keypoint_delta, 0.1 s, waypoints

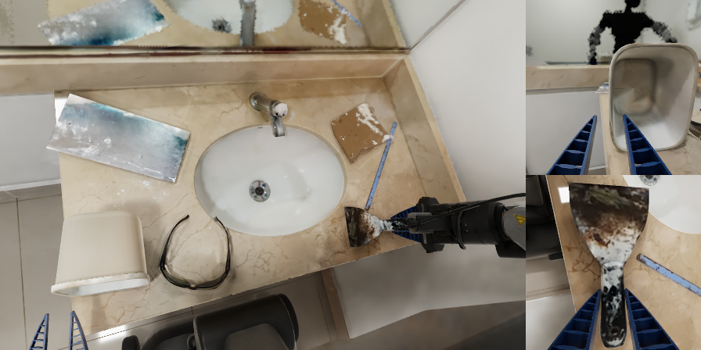R 555 673 131, -29 95 10, -8 -12 99, 30. L -147 635 -63, -9 -9 99, 100 -2 8, 33. Camera 718, 28 91 31, 96 -29 0

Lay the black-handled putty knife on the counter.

R514516488504497530509505471 L500501500504498501495498500
